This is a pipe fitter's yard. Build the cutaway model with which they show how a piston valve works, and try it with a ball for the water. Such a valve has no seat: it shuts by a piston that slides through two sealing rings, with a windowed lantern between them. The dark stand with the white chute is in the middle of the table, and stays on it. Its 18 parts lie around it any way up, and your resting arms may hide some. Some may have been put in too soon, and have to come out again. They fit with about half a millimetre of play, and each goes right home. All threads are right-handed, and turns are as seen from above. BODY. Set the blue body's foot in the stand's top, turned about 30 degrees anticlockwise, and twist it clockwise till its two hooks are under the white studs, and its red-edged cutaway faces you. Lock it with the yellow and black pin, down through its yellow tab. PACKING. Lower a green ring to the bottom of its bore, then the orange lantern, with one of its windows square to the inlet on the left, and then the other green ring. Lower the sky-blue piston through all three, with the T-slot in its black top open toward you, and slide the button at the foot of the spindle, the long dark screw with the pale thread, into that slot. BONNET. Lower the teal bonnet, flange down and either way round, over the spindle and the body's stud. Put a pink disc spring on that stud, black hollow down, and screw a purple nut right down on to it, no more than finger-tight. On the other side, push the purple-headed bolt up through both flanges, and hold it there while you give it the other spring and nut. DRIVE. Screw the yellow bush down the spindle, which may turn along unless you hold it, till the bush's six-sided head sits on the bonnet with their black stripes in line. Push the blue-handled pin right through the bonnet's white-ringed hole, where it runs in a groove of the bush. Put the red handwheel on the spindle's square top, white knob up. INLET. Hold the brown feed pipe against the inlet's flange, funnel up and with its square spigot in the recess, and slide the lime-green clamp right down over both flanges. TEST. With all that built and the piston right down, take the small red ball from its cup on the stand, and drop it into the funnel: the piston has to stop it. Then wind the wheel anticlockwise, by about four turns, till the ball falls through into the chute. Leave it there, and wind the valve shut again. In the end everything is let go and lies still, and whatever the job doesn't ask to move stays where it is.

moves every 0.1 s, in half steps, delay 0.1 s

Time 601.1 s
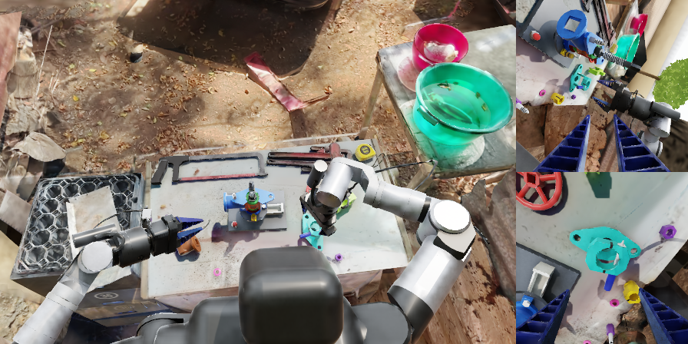C564 R534767334501600500551500414083e591683305 L451730322577545546520415549030e374687231

R502506498512524475500
R504506498512524473500
R504506498510522473500
R504510500505512484500
R504514504503504494500
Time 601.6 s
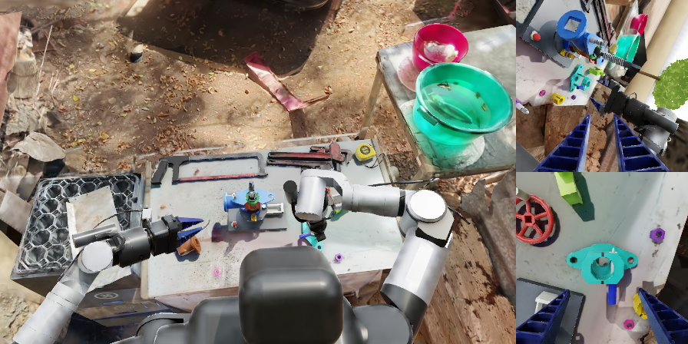C564 R535769333522597507533499406083e583683310 L451730323577545546520415549030e374687231

R506514505
R504514500500502498500
R504514500
R504514500500502498500
R504512500
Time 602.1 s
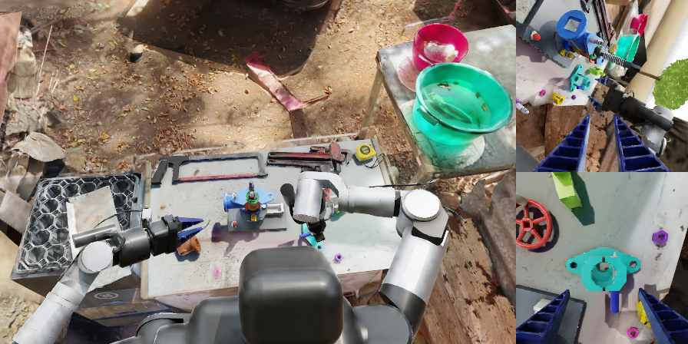C564 R536772334524597507531499405083e582685311 L451730323577545546520415549030e374687231

R502510500502502498500
R502506500
hold
hold
hold
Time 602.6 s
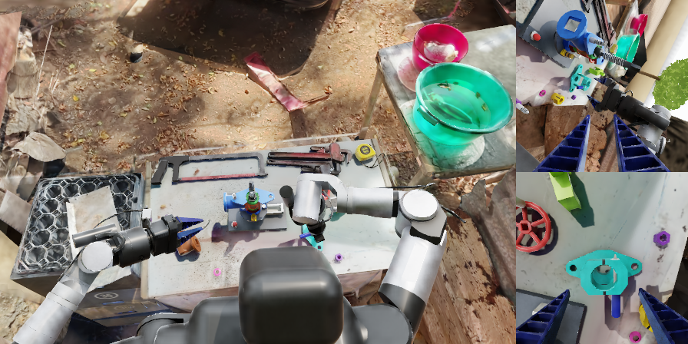C564 R536773334525596508531500405083e581686311 L451730323577545546520415549030e374687231

R504516500
R508528501
R510530499
R504518500
R502514500
R504514502
